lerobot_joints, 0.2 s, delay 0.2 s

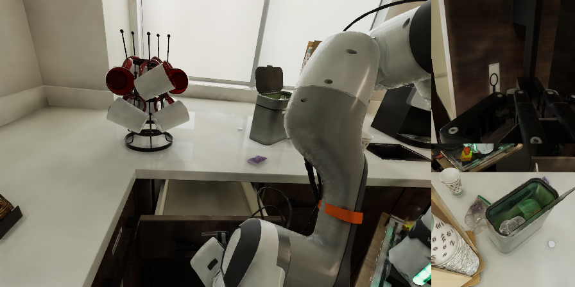R joints 31 48 31 -116 -86 100 70, 405 340 -115, 65 -52 -56, -44 35 -83, 14. Camera 167 660 394, 61 -67 -43, -70 -71 11
{"j1.pos": 30.6, "j2.pos": 48.4, "j3.pos": 31.0, "j4.pos": -115.7, "j5.pos": -85.7, "j6.pos": 99.6, "j7.pos": 69.7, "grip.pos": 15}

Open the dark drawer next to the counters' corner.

{"j1.pos": 42.6, "j2.pos": 54.6, "j3.pos": 34.6, "j4.pos": -105.8, "j5.pos": -77.0, "j6.pos": 91.6, "j7.pos": 71.6, "grip.pos": 0}
